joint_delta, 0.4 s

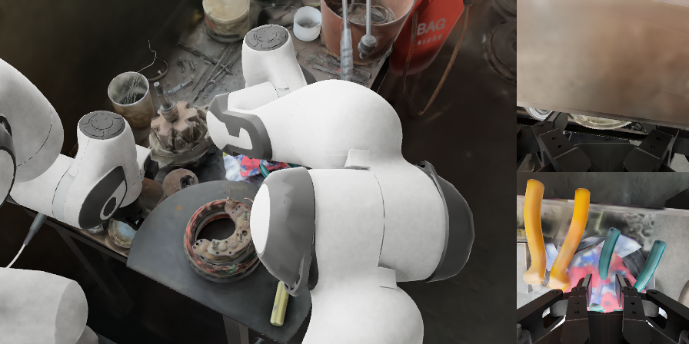R joints 7 32 23 -111 -23 136 87, 535 65 72, 0 -7 -100, -100 -6 1, 28. L joints 21 -4 -18 -174 -1 163 -49, 257 254 28, -14 1 -99, 15 -99 -3, 85. Camera -29 -182 1102, 43 22 -88, 45 -89 0

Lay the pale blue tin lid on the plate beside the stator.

R499500501500502499496499 L500512506499501509506501
